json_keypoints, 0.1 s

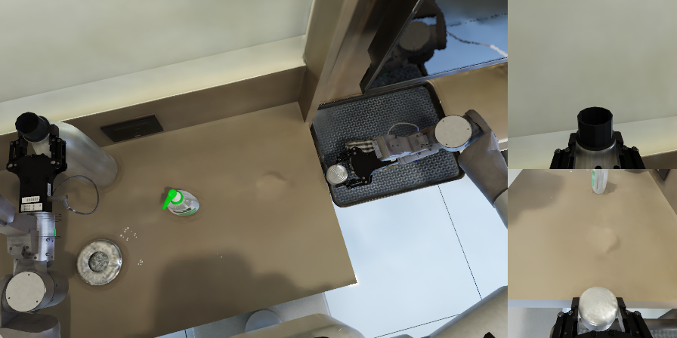R 346 -259 106, -1 85 -52, 100 2 2, 45. L 491 293 367, 98 -17 5, -17 -98 1, 45. Camera 169 -10 1022, 25 -6 -97, -24 -97 0
{"right": {"points": [347.4, -361.0, 169.0, 314.1, -259.3, 105.8, 378.7, -258.0, 106.8]}, "left": {"points": [373.0, 313.4, 360.9, 485.3, 260.7, 367.7, 496.6, 324.7, 367.3]}}

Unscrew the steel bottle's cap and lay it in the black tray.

{"right": {"points": [337.3, -391.0, 149.2, 323.2, -290.6, 84.1, 343.1, -289.9, 84.1]}, "left": {"points": [373.1, 340.7, 360.9, 491.3, 319.0, 368.3, 493.3, 338.9, 368.3]}}
